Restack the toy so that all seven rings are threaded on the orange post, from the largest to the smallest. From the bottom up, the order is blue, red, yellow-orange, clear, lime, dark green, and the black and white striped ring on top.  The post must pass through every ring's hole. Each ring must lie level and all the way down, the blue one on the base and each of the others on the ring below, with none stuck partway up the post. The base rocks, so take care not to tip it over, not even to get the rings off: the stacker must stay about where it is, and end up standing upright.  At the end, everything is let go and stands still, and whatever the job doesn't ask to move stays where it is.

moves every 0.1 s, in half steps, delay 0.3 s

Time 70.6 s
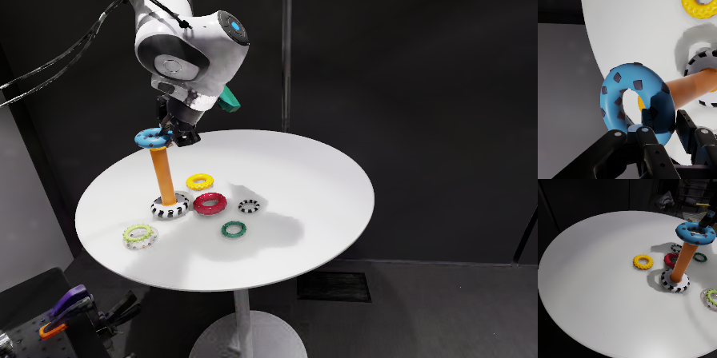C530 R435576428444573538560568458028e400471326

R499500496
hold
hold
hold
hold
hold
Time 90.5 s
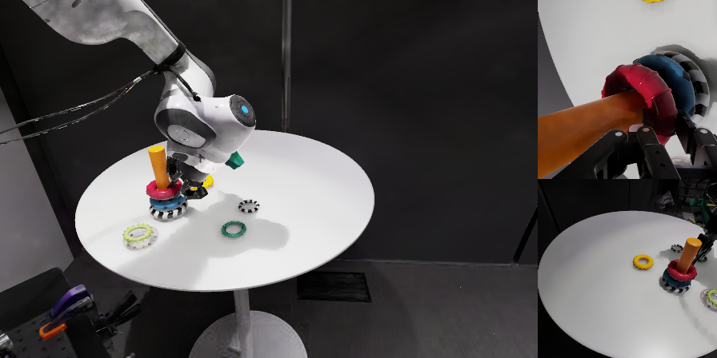C530 R435612426442573535560568459027e409481345

R506504506504506495507
R506504506504506495507
R504504506503506497500
R501502503
hold
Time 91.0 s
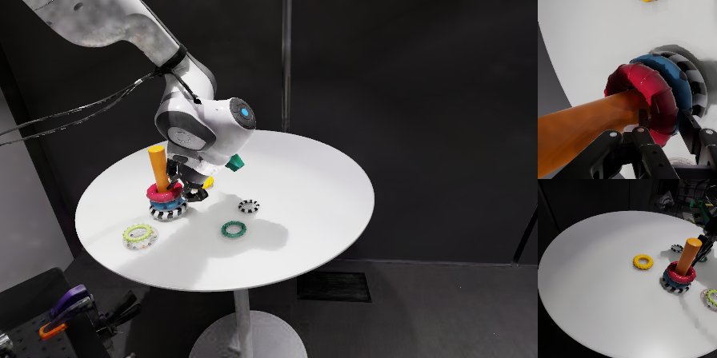C530 R436613426442573536561568459033e410482345

R499502497
R497502497
hold
hold
hold
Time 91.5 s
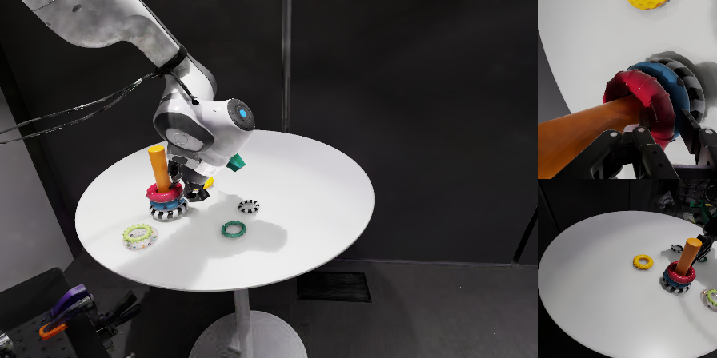C530 R436614427444573538560568458033e409482345

R500496500
R500496500
R500496500
R500496500
R500496500
R500496500
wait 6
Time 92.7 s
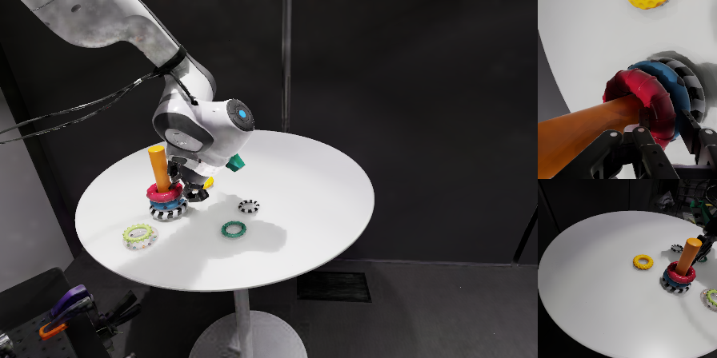C530 R436613427444573538560568458033e409481345

R521470482
R546438466
R560444468510490497500
R564460476517482493500
R545484504525472490514
R527508525526466486514
R514520543529462485525
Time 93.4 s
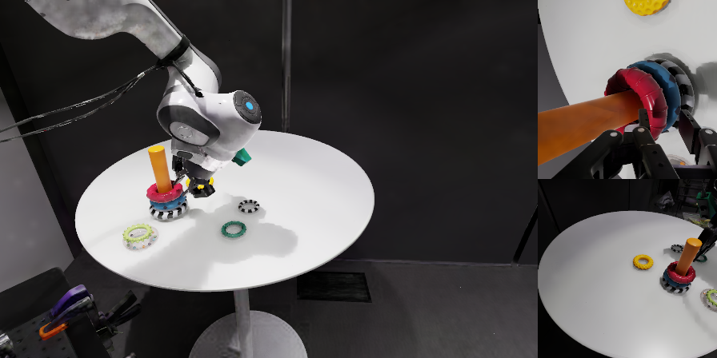C530 R443606424445573541563568463033e410480342

R509526558531462485514
R509530563533462486513
R513530564533464486500
R515530565534464487514
R515528565534464487514
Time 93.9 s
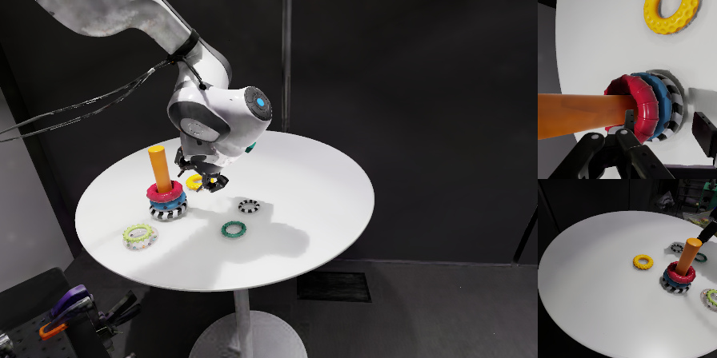C530 R446606429445571543576565490061e412481343

R513530564534464487511
R509530563534464489500
R507530562536464489513
R505532563536464489514
R503534563536464488511
